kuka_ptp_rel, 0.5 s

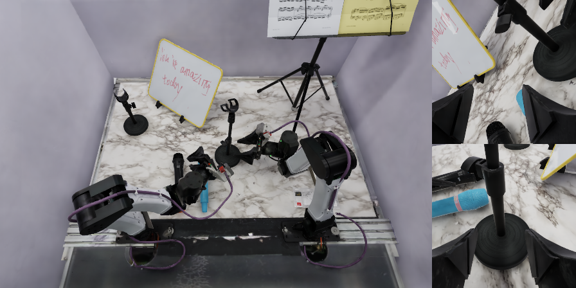R joints 17 111 30 78 -59 -1, 310 -53 88, 24 97 -2, 97 -24 -3, 60. L joints -63 79 17 52 -37 42, 257 73 126, 90 -42 -14, -37 -55 -75, 61. Camera -165 35 949, 50 0 -87, -1 -100 -1

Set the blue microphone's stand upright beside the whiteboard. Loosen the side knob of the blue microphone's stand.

R: PTP_REL {A1 0.00, A2 0.09, A3 -0.01, A4 0.08, A5 0.03, A6 -0.04}
R: GRIP(60.2)
L: PTP_REL {A1 6.35, A2 6.83, A3 -3.59, A4 14.93, A5 16.77, A6 18.74}
L: GRIP(60.3)
